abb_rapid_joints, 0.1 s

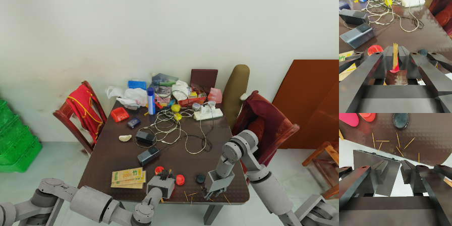R joints 117 -96 -101 -96 8 118 19, 386 -188 132, 0 1 -100, 28 -96 0, 27. L joints 52 97 1 -81 12 83 -105, 489 0 133, 69 -22 -69, -22 -97 9, 9. Torso joints 88. Base. Camera 105 -1 900, 73 0 -68, -1 -100 0
T_ROB_R: MoveAbsJ [116.8,-95.9,-101.3,-95.9,8.5,118.3,18.7], vmax, fine, tool0;
T_ROB_R: g_MoveTo 27.3;
T_ROB_L: MoveAbsJ [52.4,97.2,1.3,-81.1,11.7,83.4,-105.3], vmax, fine, tool0;
T_ROB_L: g_MoveTo 8.8;
Set_torso [88.0];
Set_base [0.0,0.0,0.0];

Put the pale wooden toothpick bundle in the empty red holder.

T_ROB_R: g_MoveTo 29.0;
T_ROB_L: MoveAbsJ [53.3,96.7,4.2,-79.8,15.7,82.2,-107.2], vmax, fine, tool0;
T_ROB_L: g_MoveTo 6.3;
